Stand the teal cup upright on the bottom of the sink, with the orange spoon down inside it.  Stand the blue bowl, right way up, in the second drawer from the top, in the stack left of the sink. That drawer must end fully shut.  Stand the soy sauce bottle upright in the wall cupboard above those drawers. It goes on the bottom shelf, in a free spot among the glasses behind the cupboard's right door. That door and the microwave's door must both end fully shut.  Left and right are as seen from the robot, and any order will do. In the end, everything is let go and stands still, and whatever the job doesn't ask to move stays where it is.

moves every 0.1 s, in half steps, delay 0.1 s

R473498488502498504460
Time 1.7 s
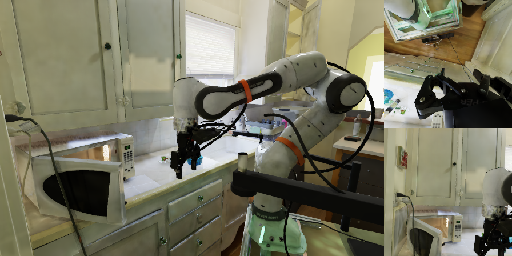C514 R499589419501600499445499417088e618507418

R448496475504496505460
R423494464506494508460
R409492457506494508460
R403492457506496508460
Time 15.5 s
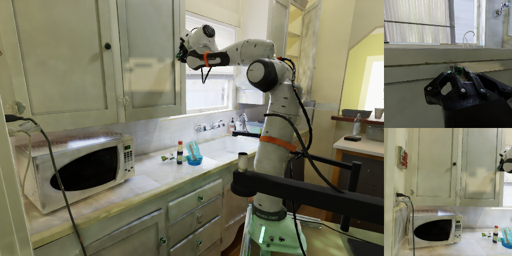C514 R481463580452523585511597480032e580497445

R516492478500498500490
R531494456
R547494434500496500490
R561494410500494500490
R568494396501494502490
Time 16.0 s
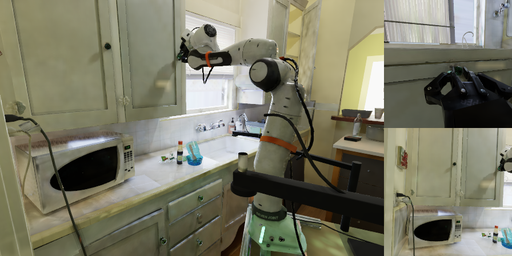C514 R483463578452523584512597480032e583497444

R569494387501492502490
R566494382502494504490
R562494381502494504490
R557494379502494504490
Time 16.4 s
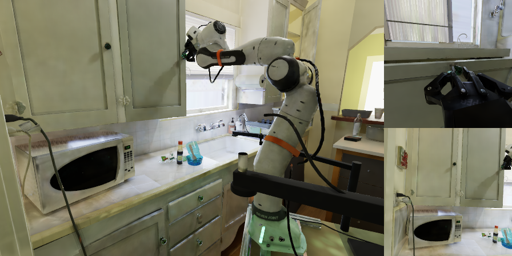C514 R490463566449524582514597480031e595498437

R552494379502494504490
R546494380502496504490
R541494379504496505490
R537494379504496505490
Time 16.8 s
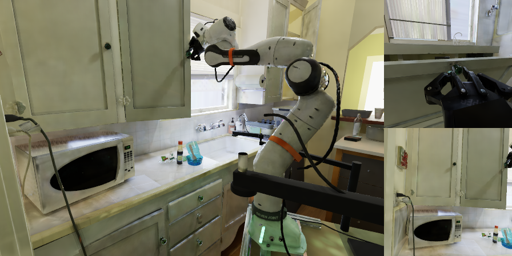C514 R497463552446525580515597480031e607501429

R532494379504496505490
R527494377504496505490
R523494377504498505490
R519494378
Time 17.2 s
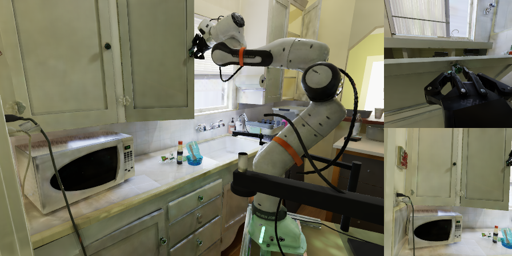C514 R500463538443525578515597480031e616505423

R515494378504502505490
R509494380504506505490
R505494382504512505490
R500494384504516505490
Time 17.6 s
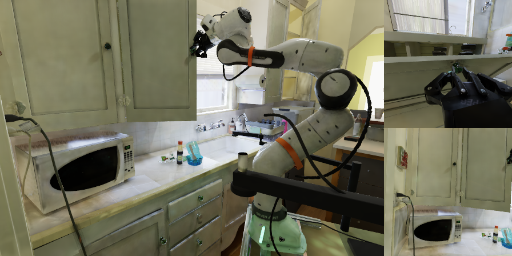C514 R502463522442526577516597480030e621509416

R497494388504520505490
R492494392505522507490
R488494398505524507490
R484494402507526506490
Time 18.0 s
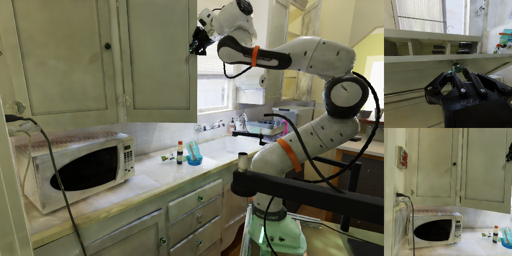C514 R501463506447526581515597479030e622513407

R481494406507526506490
R478494409506528504490
R476494415504528505490
R473494418504530505490
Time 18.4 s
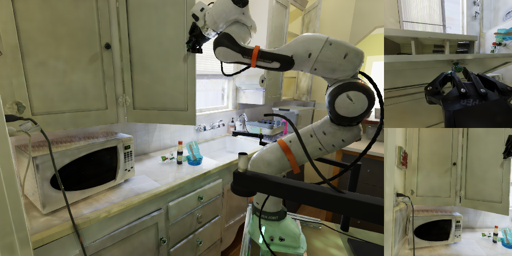C514 R498463491454525585513597478030e619515399

R470494421504530505490
R481494452504526505490
R482494460504524505490
R485494465502524506490
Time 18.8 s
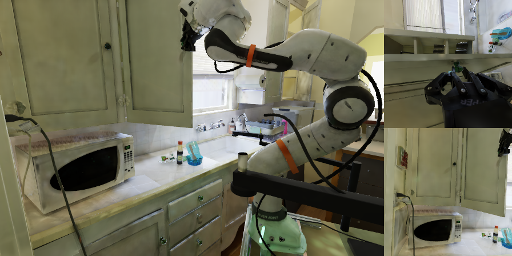C514 R493463478462524589511597478030e614515394

R483494466502524506490
R490494476502520506490
R491494480502518506490
R493494483502516506490
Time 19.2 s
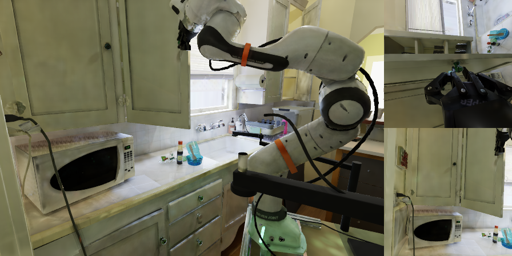C514 R490463472467524591510597478030e609514392

R493494483502516506490
R493494483502516506490
R494494485502516506490
R494494487502516506490
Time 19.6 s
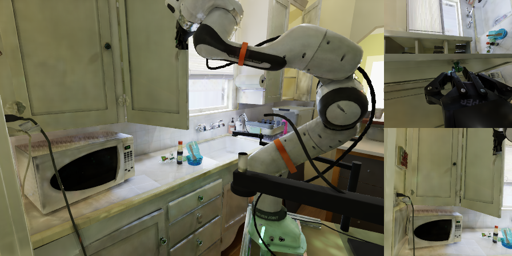C514 R488463469469524592510597478030e607513391

R495494489502516506490
R495494489502516506490
R499494494502514506490
R501494497502512506490
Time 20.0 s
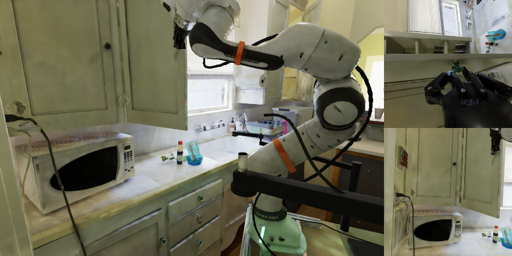C514 R486463467471524593509597477030e605513391

R505494502502512506490
R506494504502512506490
R506494504502512506490
R507494506502510506490
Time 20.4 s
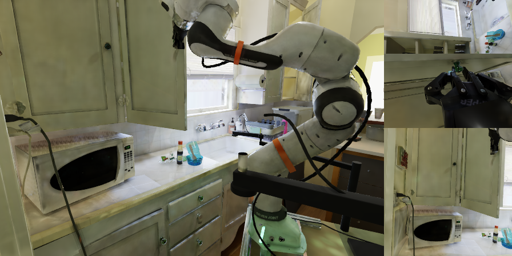C514 R486463466473525593509597477030e604513390

R508494508502508506490
R508494508504506505490
R507494506
R506494504
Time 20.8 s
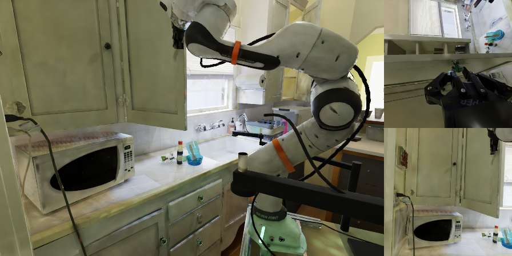C514 R486463466475524594507597477030e602513389

R505496502
R503496503
R503496501
R503496501
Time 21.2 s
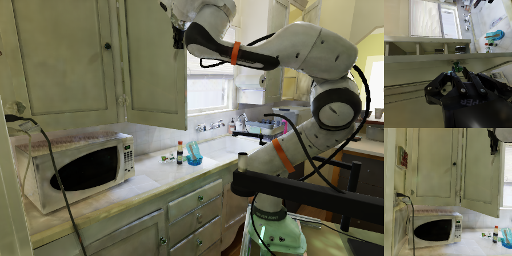C514 R486463467476524594505597477030e602513389

R502496499
R502496499
R501496497
R501496497
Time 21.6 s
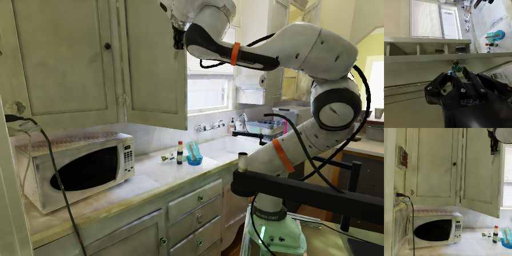C514 R487463467477523595505597478030e602513389

R501496497
R501496497
R501496497
R501496497
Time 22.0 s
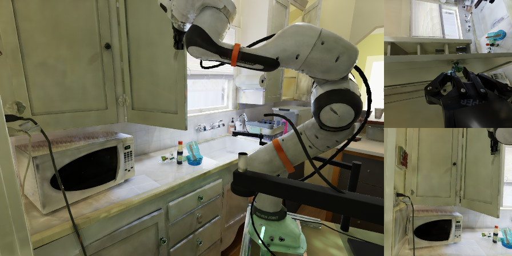C514 R487463467476522595505598478030e602513389

R502496499
R498498494497496497532
R494500492496494495532
R493498490496494495532
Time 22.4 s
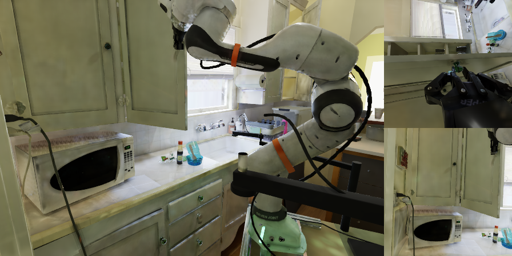C514 R487462467476521595505598479034e602513389

R493506490493496494524
R497512469491496493515
R499518448488498492505
R519532444482504495478
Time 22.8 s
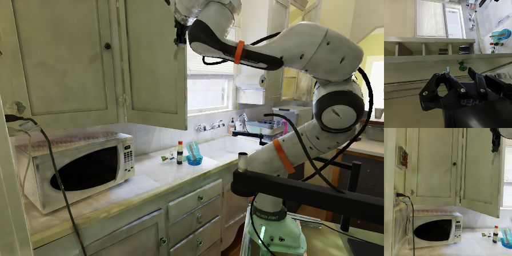C514 R489456463474517595503598483062e603514388

R537548445474508496478
R551568476467512499478
R556584504461516502485
R557594530458518503495
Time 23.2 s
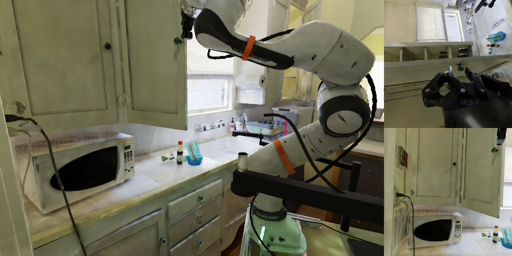C514 R497455456478520596500598480043e605516386

R556600543457518506500
R554604549456518508500
R554610549456518510500
R550614546456518510500
